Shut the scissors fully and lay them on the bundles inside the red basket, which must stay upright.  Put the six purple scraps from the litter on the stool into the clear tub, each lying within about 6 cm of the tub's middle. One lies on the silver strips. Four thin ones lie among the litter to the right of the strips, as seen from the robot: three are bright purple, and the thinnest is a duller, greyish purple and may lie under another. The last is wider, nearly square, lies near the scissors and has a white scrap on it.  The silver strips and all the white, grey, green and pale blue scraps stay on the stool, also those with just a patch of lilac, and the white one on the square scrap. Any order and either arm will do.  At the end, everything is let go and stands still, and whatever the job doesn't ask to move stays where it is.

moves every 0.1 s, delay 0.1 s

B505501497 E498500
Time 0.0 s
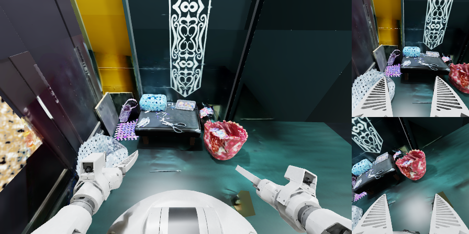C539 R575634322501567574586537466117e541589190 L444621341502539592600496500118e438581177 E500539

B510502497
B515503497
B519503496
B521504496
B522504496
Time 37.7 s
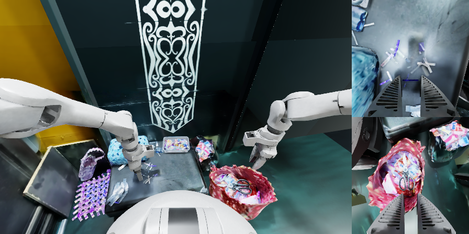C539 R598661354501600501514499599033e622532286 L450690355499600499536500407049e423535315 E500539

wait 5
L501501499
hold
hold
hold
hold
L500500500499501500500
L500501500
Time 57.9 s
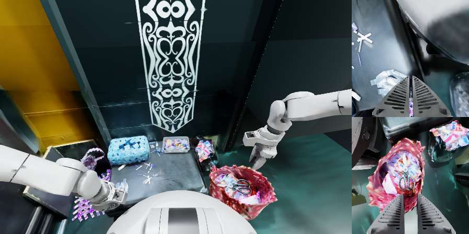C538 R598661354501600501514499599033e622532286 L430690320502598518486518403004e391531292 E500539

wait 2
L500499500500500500509
L500498500
L500496501
L500494501
L499490502
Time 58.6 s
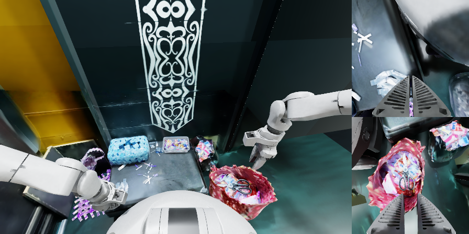C538 R598661354501600501514499599033e622532286 L431689320502598518486518403004e390530291 E500539

L499486502
L499482504
L500480504
L500486505
L500493505
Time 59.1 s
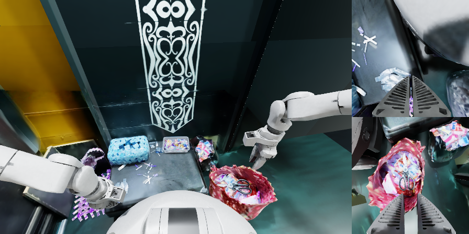C538 R598661354501600501514499599033e622532286 L430683320502598518486518403004e388526289 E500539

L499498502
hold
hold
L504496506
L509492511
L514491514501499499500
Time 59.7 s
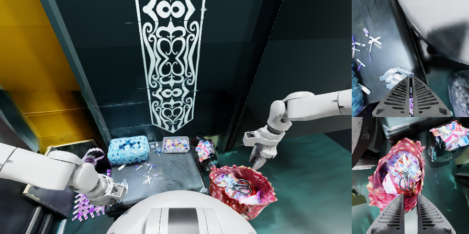C538 R598661354501600501514499599033e622532286 L431681323502598519486519403004e389524289 E500539

L515494513
L516496513
L516497513501500499500
L515499513
L515499514501499499500
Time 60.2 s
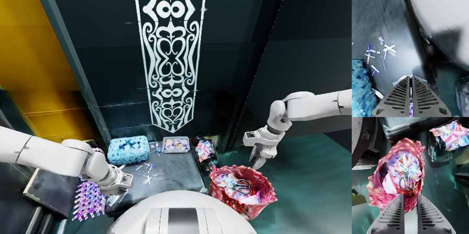C538 R598661354501600501514499599033e622532286 L439677331504598521487521403004e392524293 E500539

L515500515
L515500514500499500500
L516500515501499500500
L516501514
L516501513500499499500
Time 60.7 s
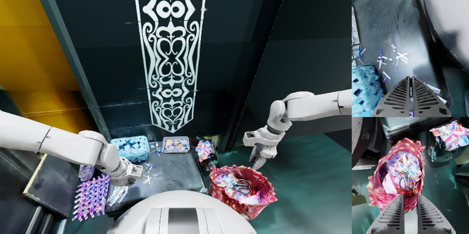C538 R598661354501600501514499599033e622532286 L447675340504597524489524404004e397525299 E500539

L516501514501499499500
L516501515
L516502514500499499500
L516501515500499499500
L517502514501500499500
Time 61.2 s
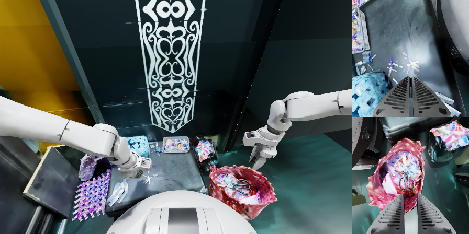C538 R598661354501600501514499599033e622532286 L455675349506596526490527404004e403526304 E500539

L518502514501500499500
L517502514
L517501515500499499500
L517501515501499498500
L517502514
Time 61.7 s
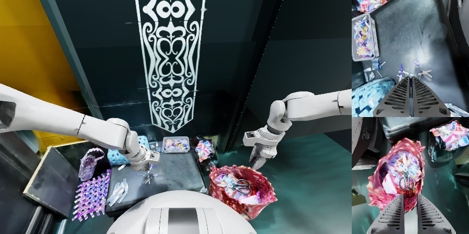C538 R598661354501600501514499599033e622532286 L463674358507596529491529405004e409528309 E500539

L519502515
L520502515500499499500
L520502514501499498500
L518502514
L518502515501499499500
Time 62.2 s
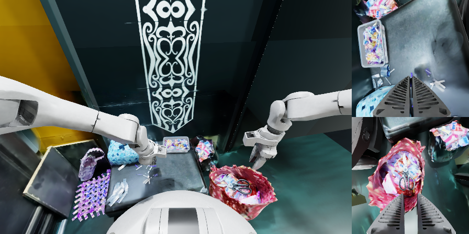C538 R598661354501600501514499599033e622532286 L471674367508595531493531405004e415530312 E500539

L520502515
L519503514501499498500
L519502514
L520503514
L521503515500500498500
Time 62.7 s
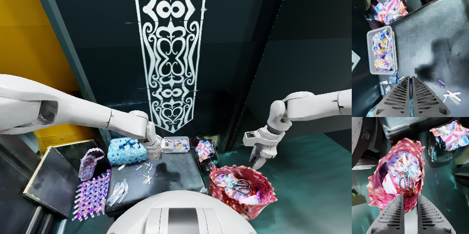C538 R598661354501600501514499599033e622532286 L479674376509594533494534406004e422532315 E500539

L521502515501500498500
L520503514
L520503515501499498500
L521503516
L520503515
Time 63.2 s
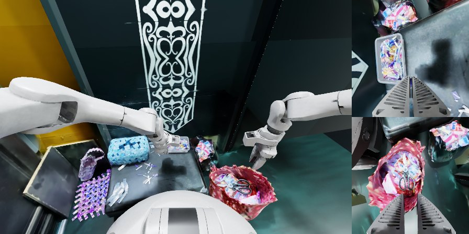C538 R598661354501600501514499599033e622532286 L487674385510593535496536407004e431535318 E500539

L521503515501500498500
L521503517
L520504516502500499500
L521504516
L521505516501500498500
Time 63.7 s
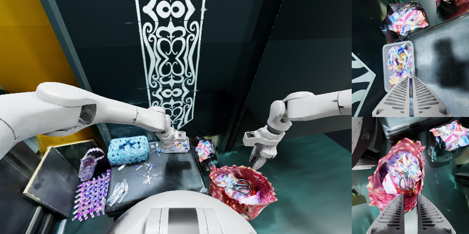C538 R598661354501600501514499599033e622532286 L495675394511592538497538408004e440538319 E500539

L521505516
L520507515501500498500
L521508515
L519511512501500499500
L518512510
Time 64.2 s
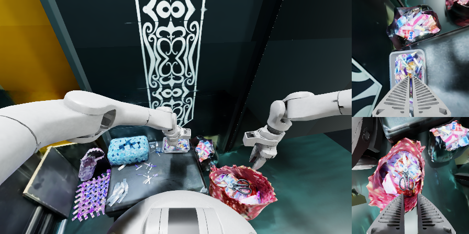C538 R598661354501600501514499599033e622532286 L503678403512591540499540408004e451543318 E500539

L512509503
L507504499
L504501498
L503501499
L503501499
L503501499
L502501499
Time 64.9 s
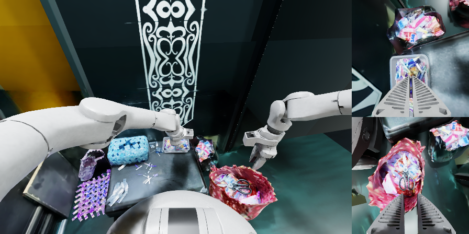C538 R598661354501600501514499599033e622532286 L506680405513591540499541409004e457547317 E500539

hold
hold
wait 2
L500499500500500499514
L500499500500500499510
L497492499500499500505
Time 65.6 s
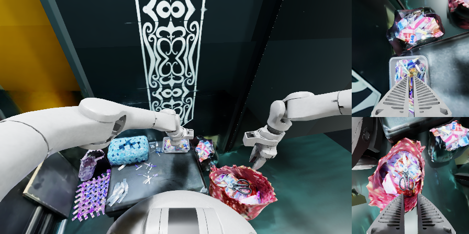C538 R598661354501600501514499599033e622532286 L507681404514591540499540409011e456546317 E500539

L496484497
L485477490496498501500
L475474483493498502500
L463478475489497504500
L455486468485495505500
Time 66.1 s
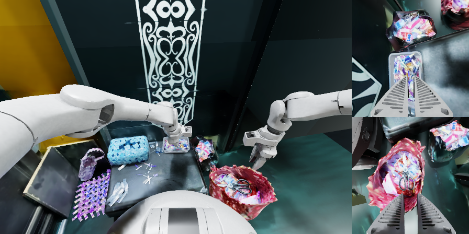C538 R598661354501600501514499599033e622532286 L501673398511594533499533406013e449539319 E500539

L453493466483495505500
L455497466483495505500
L456503467485495505500
L457507467486496504500
L464516471491497502500
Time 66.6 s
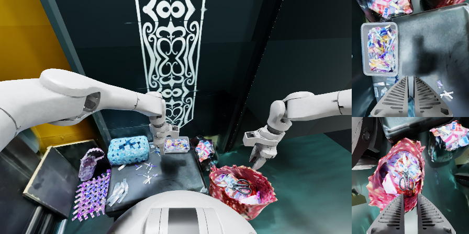C538 R598661354501600501514499599033e622532286 L479673379501600506504505400013e443532320 E500539

L472522478495498501500
L483525483
L491522489
L495513495
L497505497
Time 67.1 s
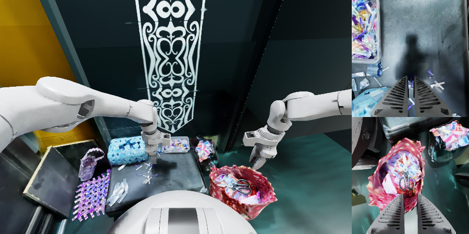C538 R598661354501600501514499599033e622532286 L470682371499600499506499400013e440536319 E500539

L498501499
L498501500
L498501500
L498501499
hold
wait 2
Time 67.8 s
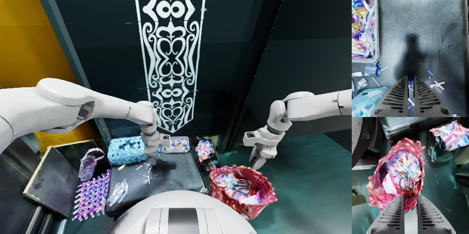C538 R598661354501600501514499599033e622532286 L469683371499600499506499400013e440537319 E500539

hold
L499506500501497500500
L499511500501495500500
L501510498499496499500
L502509498
L504508498
L504507498
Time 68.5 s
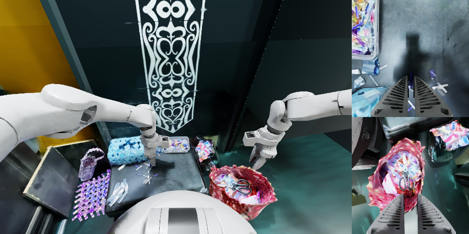C538 R598661354501600501514499599033e622532286 L468687371499600499510499401013e441540319 E500539

L503506499
L503503500
L503503500
L503504501
L502504500
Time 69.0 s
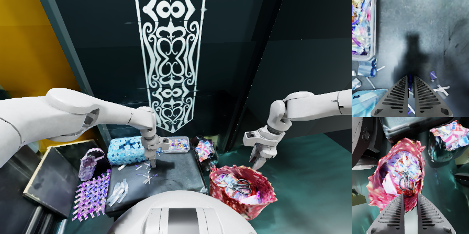C538 R598661354501600501514499599033e622532286 L468690371499600499511499401013e442542318 E500539

L502502500
L502502500
L503501500
L503501500
L503501500
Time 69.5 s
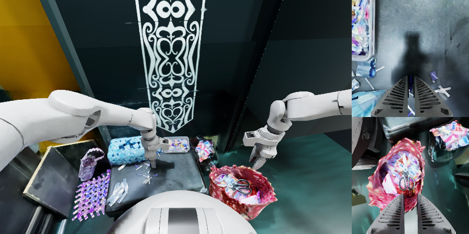C538 R598661354501600501514499599033e622532286 L468691371499600499511499401013e443543318 E500539

L503501500
L503500500
L503500500
L503500500
L503500500
L503500500
L503500500
L503500500
L503500500
L503500500500500500495
L503500500500500500495
L502500500500500500495
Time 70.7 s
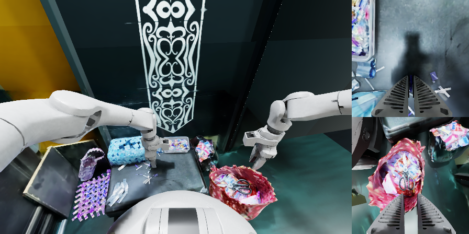C539 R600659352501600501514499599033e625530284 L471689370499600499510499401009e446541317 E500539

L501500500500500500495
L501500500500500500495
hold
hold
L499499500500500500509
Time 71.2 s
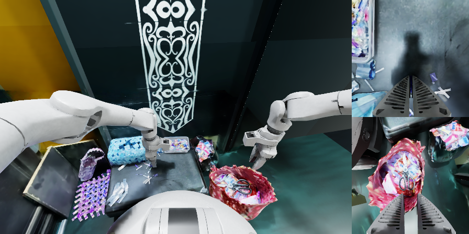C539 R600659352501600501514499599033e625530284 L472689369499600499510499401004e446541317 E500539

hold
L499496500
L499494500
L499489502
L500485502
L500481501
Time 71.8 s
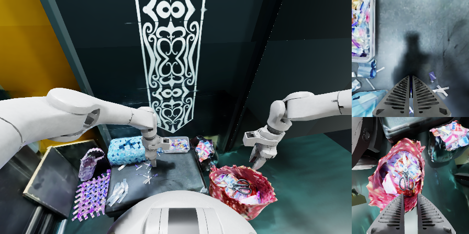C539 R600659352501600501514499599033e625530284 L472687369499600499510499400005e445540317 E500539

L500479501
L499486502
L500494502
hold
hold
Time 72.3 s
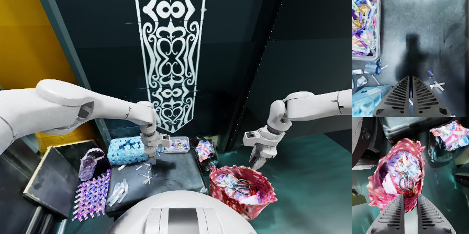C539 R600659352501600501514499599033e625530284 L472681369499600499510499400005e442535317 E500539

hold
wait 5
L504494504502499499500
L508488508503499499500
L511486515505498498500
L515488518507498497500
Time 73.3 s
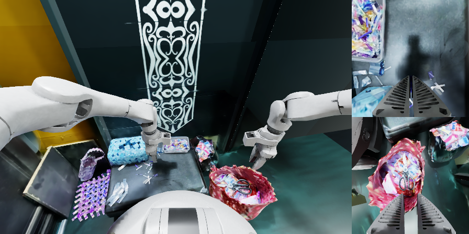C539 R600659352501600501514499599033e625530284 L474678372501600502512502401005e441533318 E500539

L516491519507497497500
L516493518506497497500
L517496518506498498500
L517499517506498498500
L518500517506498497500
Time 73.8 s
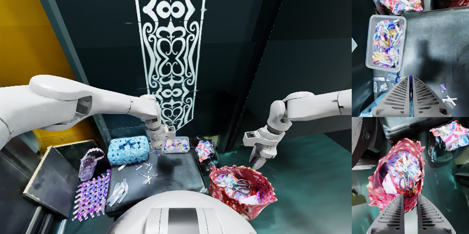C539 R600659352501600501514499599033e625530284 L482673382505599514516513402005e441532318 E500539

L518500517506497497500
L519501517506497497500
L518502516506498497500
L518502516506498497500
L520502517506498497500
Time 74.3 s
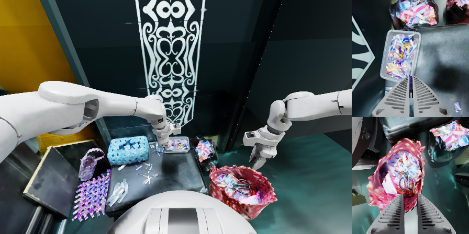C539 R600659352501600501514499599033e625530284 L491672393509596526522524405005e444535318 E500539

L521503517506498497500
L521504517506498497500
L521505516506498497500
L521506516506498497500
L520510516506498497500
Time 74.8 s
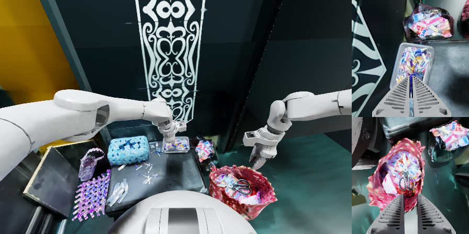C539 R600659352501600501514499599033e625530284 L500672403512592538527533410005e449540317 E500539

L520512516507498497500
L516515512506499497500
L513517508504499498500
L507512504
L505505500
